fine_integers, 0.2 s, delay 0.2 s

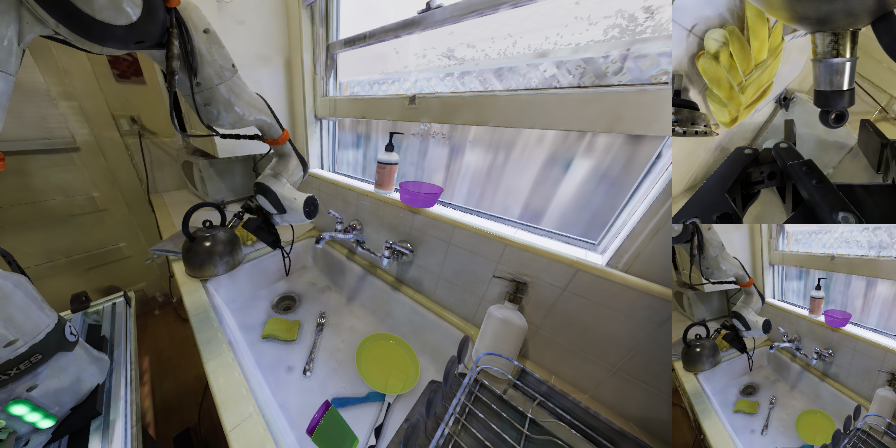R 464 304 149, -22 91 -35, -58 16 80, 51. Camera 239 -460 499, 58 67 -46, 76 -65 1
46438,30384,14945,-9381,22517,16803,5099

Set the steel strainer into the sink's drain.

49158,29339,14919,-7626,27162,13773,3200
